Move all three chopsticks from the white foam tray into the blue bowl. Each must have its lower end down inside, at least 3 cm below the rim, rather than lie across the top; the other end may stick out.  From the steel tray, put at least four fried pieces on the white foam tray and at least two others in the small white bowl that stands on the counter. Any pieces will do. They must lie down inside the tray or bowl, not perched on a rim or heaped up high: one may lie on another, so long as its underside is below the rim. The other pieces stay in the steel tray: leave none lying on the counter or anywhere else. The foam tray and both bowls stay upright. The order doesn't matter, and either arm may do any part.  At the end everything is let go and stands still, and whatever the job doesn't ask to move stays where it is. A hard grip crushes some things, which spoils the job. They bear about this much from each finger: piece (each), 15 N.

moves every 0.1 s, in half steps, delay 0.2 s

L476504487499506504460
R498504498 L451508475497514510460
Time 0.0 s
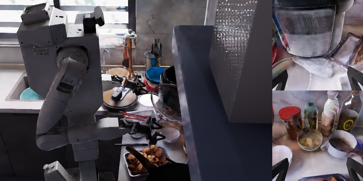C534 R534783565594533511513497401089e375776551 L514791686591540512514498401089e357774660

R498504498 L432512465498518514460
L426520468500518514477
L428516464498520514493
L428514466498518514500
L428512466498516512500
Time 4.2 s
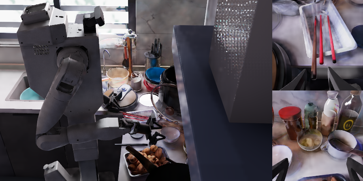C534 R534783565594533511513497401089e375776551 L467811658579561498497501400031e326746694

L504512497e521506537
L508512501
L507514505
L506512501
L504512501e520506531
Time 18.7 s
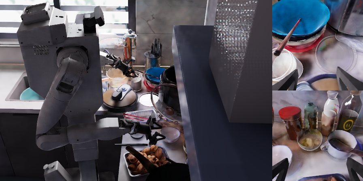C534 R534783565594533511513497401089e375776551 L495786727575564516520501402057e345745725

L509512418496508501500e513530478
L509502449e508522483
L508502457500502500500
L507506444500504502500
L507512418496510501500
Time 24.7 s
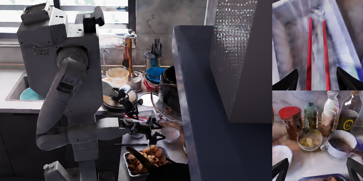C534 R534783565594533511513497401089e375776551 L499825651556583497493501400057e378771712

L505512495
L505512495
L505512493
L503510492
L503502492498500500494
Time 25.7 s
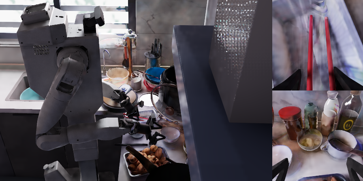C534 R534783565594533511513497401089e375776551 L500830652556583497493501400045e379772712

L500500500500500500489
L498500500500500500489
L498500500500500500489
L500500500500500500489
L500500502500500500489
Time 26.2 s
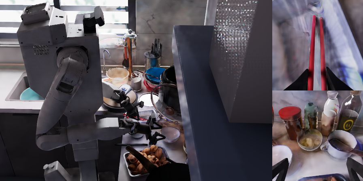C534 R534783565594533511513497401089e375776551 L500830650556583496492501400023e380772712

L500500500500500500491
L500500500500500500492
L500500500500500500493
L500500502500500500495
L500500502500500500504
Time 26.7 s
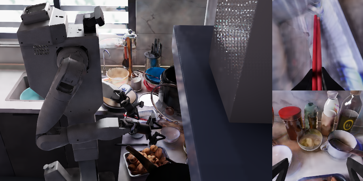C534 R534783565594533511513497401089e375776551 L500830650556583496493500400013e380772712

hold
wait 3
L500490502
L499480504
L490452515
L486424528
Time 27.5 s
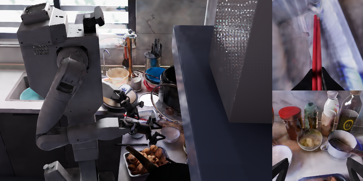C534 R534783565594533511513497401089e375776551 L500829650556583496493500400013e379771713

L469412548501498494500
L456416561501498490500
L447430578504494486500
L446442588502490482500
L459460583504488488500e430434543
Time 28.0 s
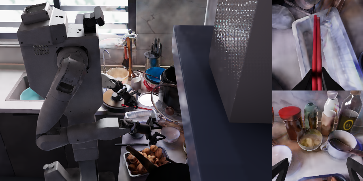C534 R534783565594533511513497401089e375776551 L496809660562579497496499400013e372765720

L470470575503488492500e439452518
L481472568501488494500
L485486536500494498500
L490486543502494498500e469486494
L495480556501490496500e464490485
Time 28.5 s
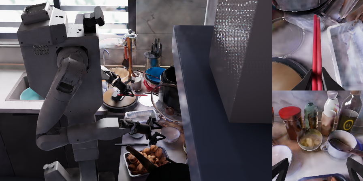C534 R534783565594533511513497401089e375776551 L490799679569572506508500400013e358752729

L496474574503482494500
L491490537500490498500
L493490533498492500500
L501482553498488498500e475502474
L507472572501484494500e472506468
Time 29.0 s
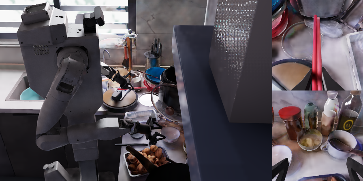C534 R534783565594533511513497401089e375776551 L490794692570570512516501401013e352748728

L499488540498488498500
L504496533496490499500
L516492549494488499500
L527482570499486496500
L518490547500490498500e507520481
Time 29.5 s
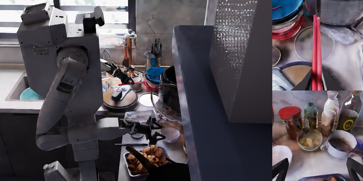C534 R534783565594533511513497401089e375776551 L492789705571568518526499403013e349749725

L525496536496492499500e519530480
L539498542492490499500
L551494555492488497500
L538490545496490497500
L540496534494492499500
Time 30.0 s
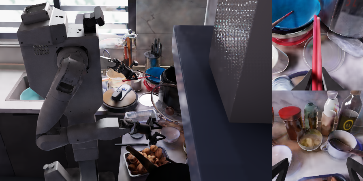C534 R534783565594533511513497401089e375776551 L499787717570568522534495406013e354754723

L548502537492492501500e550518515
L559500542492492499500e562516520
L546494536498494498500
L546492536498494498500
L548498537494494499500
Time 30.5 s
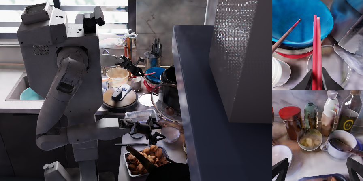C534 R534783565594533511513497401089e375776551 L510787728568569523541489410013e365759724

L548500537494494501500e549500527
L542494534496494499500e542494530
L527492524
L522494519500498500500
L520500515498498500500
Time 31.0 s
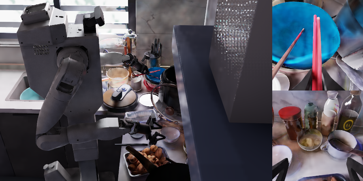C534 R534783565594533511513497401089e375776551 L520787735568570523546485412013e376761728

L518500515498498500500e520490519
L516496514498498500500e515486522
L514496514500498500500
L512496516
L511496512
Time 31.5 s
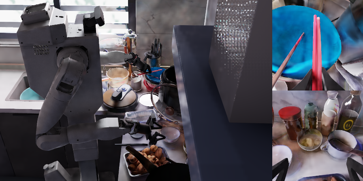C534 R534783565594533511513497401089e375776551 L524787738567570523547483414013e380760731

L511500510e511486520
L509500509e511484524
L507496511
L503496506
L501496504
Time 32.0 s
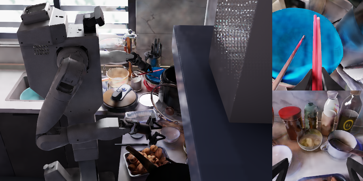C534 R534783565594533511513497401089e375776551 L526787739567570523548483414013e382759733

L501496504
L501496504
L501498504
L500500502
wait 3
L502510500495500509500
L506520501490500517500
L513526506487498524500
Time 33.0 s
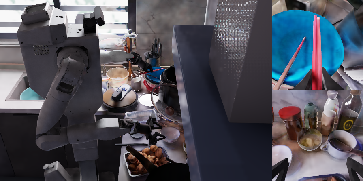C534 R534783565594533511513497401089e375776551 L526787740566571523548483414013e383758734

L516532504484498528500e558482532
L516518500488500517500e538464545
L511512508494502513500
L509508523496498514500
L511516510492498515500e536468535
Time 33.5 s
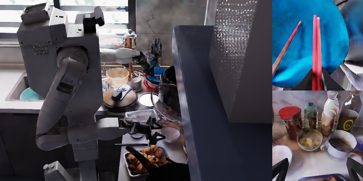C534 R534783565594533511513497401089e375776551 L528795739551585513551482416013e393756739

L511516495492500511500e532456545
L505508507499502508500e520452545
L509498519499500504500
L510500515499498506500
L508510501497500508500e523468527
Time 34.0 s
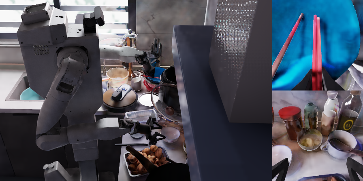C534 R534783565594533511513497401089e375776551 L529799740542590509553484417013e399748746

L507510495e518456535
L503502506
L507488521502498498514
L507492509500498498513e503486510
L502500498500500498509e501488508
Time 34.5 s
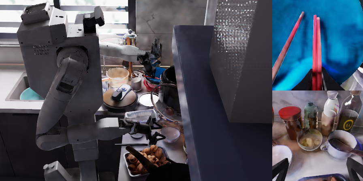C534 R534783565594533511513497401089e375776551 L530801741538592508554485417015e402742751

hold
hold
hold
L499502496
hold
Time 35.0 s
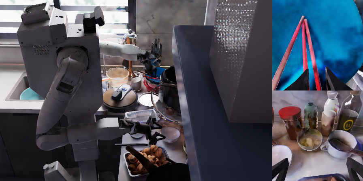C534 R534783565594533511513497401089e375776551 L531800742539592508555484418025e402740753

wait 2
L493482495505500493500
L485462490512500485500
L468436482517502480500e456430543
L459420478519502478500e451406552
L455420486516502486500e461398551
L459426490511502493500e474400547
L473464494
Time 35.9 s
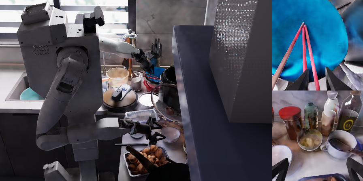C534 R534783565594533511513497401089e375776551 L527788739552584517553484417025e396731758

L486494500
L494508501
L496508499
L496506499
hold
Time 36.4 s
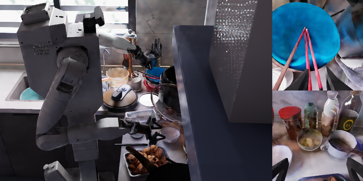C534 R534783565594533511513497401089e375776551 L523779737554582520551486415025e393719764

hold
hold
hold
R494504499495494505476
R490510499492486511476
R487514494488478517488
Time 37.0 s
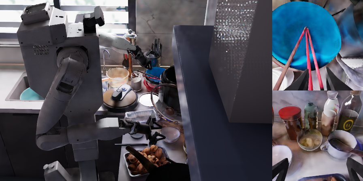C534 R534783565593534511513497401083e376776549 L523779738554582520552487415025e393719764

R483516488483476520500
R481518489481474520500
R479516491483472520500
R479518489483472522500
R481516489481474522500
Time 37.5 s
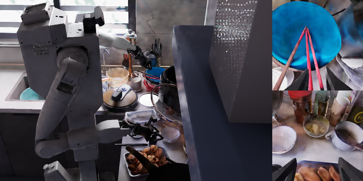C534 R530788565583550524533490406064e379774533 L523779738554582520552487415025e393719764

R483516492481472520500
R485514492483472520500
R483518492483472520500
R483518490483472520500
R481520489481472522500
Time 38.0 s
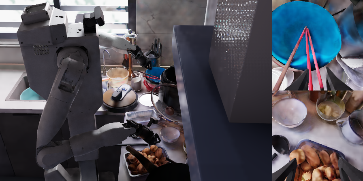C534 R524793563564569534557487419064e388768510 L523780738554582520552487415025e393719764

R483520488481472522500
R486518486481472522500e577442409
R486520484481472522500e580438414
R482522483481472522500e585436421
R484524484481470524500e591432425
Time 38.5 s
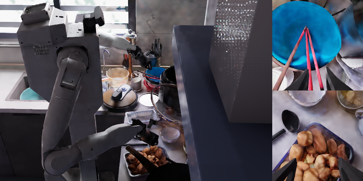C534 R519799562541584536577489437064e403758489 L523780738554582520552486415025e393719764

R486528482479470523500e598430434
R492526481481474520500e594434446
R500516482484482512500e574448461
R510512485489490507500
R511510491494494503500
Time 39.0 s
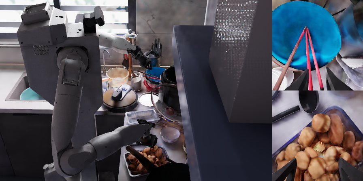C534 R513806561516594531591498458064e421745475 L523780738554582520552486415025e393719764

R506510497496496503500
R502512500
R502514498
R502512498
R500510500
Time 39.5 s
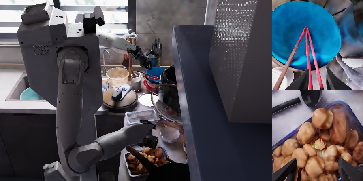C534 R513809560512595528592500462064e428740472 L523780738554582520552486415025e393719764

R500510502
R500510502
R502506500
R502504500
hold
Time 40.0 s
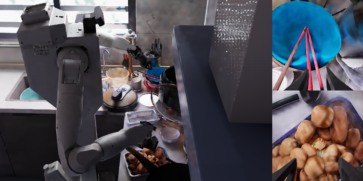C534 R513811560511596527592500462064e429741473 L523780738554582520552486415025e393719764

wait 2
R497504510500492500494
R491506519500484500494
R491502523502480500500
R497500522500482498500
R498500514500486498500
R498500512500490498500
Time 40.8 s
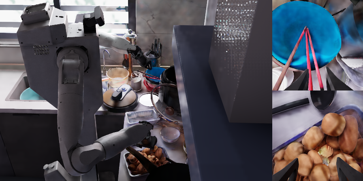C534 R511813564508595529596500472058e431741473 L523780738554582520552486415025e393719764

R499504506500492500500
R497510506500492500500
R499510504500492500500
R497508506500494500500
R499506504
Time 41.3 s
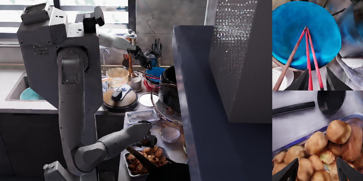C534 R510815567506595530598500481058e433741474 L523780738554582520552486415025e393719764

R501506504
R500504502
hold
hold
hold
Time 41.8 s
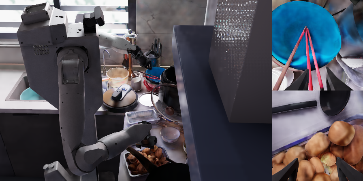C534 R510816567506595530598499483058e434742474 L523780738554582520552486415025e393719764

R500504502
R499510504
R497510504
R497512506
R499512504
R499516506498500502500
R501512506
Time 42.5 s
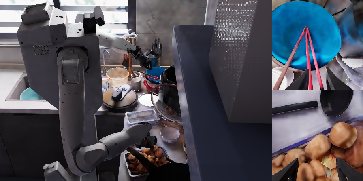C534 R509818568506595530598500483058e434743475 L523780738554582520552486415025e393719764

R503510504
R502512502
R500516502
R499514504
R501512504
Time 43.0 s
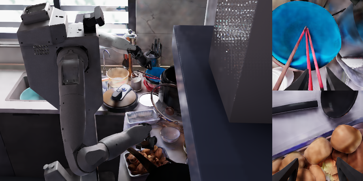C534 R510821569505596529599500483058e434745477 L523780738554582520552486415025e393719764

R501512504
R501514504
R501512504
R501512504
R503514504
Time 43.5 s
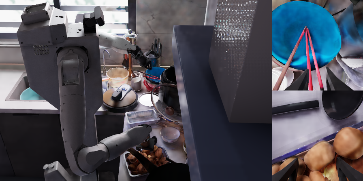C534 R509825570505596529599500483058e434747478 L523780738554582520552486415025e393719764

R501510504
R500504502500500500486
R500500500500500500486
R500500500500500500494
hold
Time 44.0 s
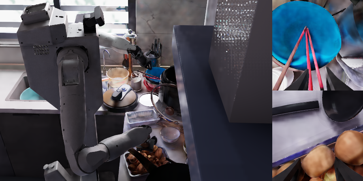C534 R510827571505596529599500483049e434748480 L523780738554582520552486415025e393719764

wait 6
R500492500
R500482500
R500470500
R500462500
R517438506
R530420520500504500500
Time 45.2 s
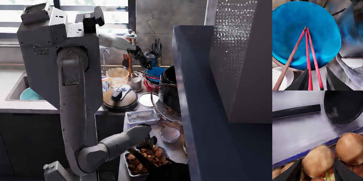C534 R509824572505596529599500483047e435748479 L523780738554582520552486415025e393719764

R549436539504512497500
R558464550507520495500
R549486553506520499500
R538498560508520501500
R542506562506526503500e412672716
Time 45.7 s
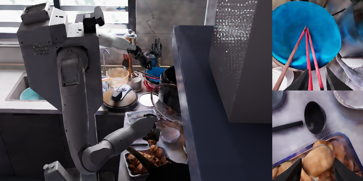C534 R520810577510595530597497475047e439750483 L523780738554582520552486415025e393719764

R550510565508532503500e419664739
R565508573510538503500e432658769
R580508581510546501500e442646795
R583510586512548504500e450632810
R588514593512550504500e461616820
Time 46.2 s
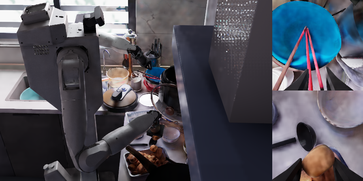C534 R527809585515594532595495469047e433768503 L523780738554582520552486415025e393719764

R588518595513550506500e472598817
R586520594513550506500e481580808
R581520592513546508500e486564797
R567520584511540508500e487548777
R560522579511534508500e489534759
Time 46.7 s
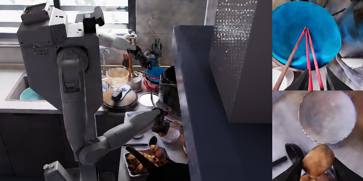C534 R537809592522592532590494456047e431779527 L523780738554582520552486415025e393719764

R551522573509528507500e492522737
R542524566509524507500e494512713
R532524561507518507500e495504685
R525522554507514507500e497498655
R516518545507508505500e498496621
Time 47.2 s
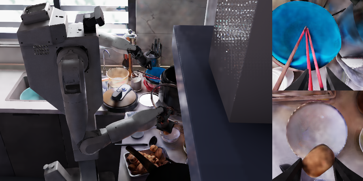C534 R545811598525592531583496445047e429784552 L523780738554582520552486415025e393719764

R511512538505504505500e500494589
R506508529e503494553
R504502517
hold
R501502494
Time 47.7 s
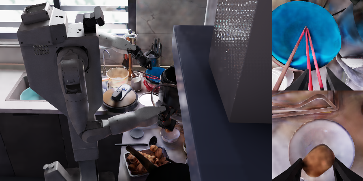C534 R548814607524591533581500441047e429784573 L523780738554582520552486415025e393719764

R501502496
hold
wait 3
R504514501
R508526503
R509536507
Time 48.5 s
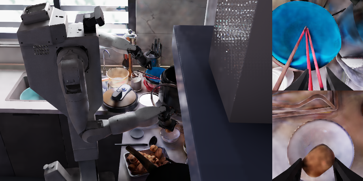C534 R548815606524591533581500441047e430784574 L523780738554582520552486415025e393719764

R509534511
R508528515502502500500
R506518513
R505514511
R505512509
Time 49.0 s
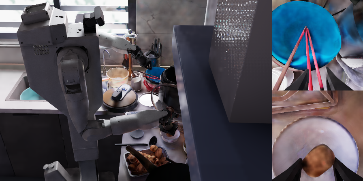C534 R551823606524592531580499440047e430783575 L523780738554582520552486415025e393719764

R503512504
R503512506
R503506506
R501506506
R501508506
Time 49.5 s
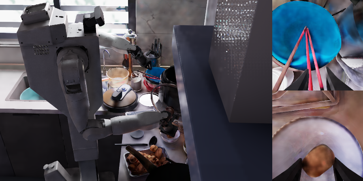C534 R551827606524592531580499440047e431783577 L523780738554582520552486415025e393719764

R501506506502500498511e499502492
R499502506502500498511e499502490
R497500504502500500507
hold
hold
